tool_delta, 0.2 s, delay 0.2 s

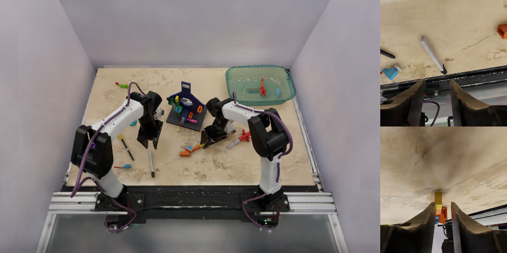R 72 930 417, -22 95 -22, 51 -8 -86, 24. L -166 851 378, 7 99 -11, 99 -8 -15, 36. Camera 954, 0 87 48, 100 0 0

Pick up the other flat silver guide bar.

R497500489501501500499 L459498518501484466501
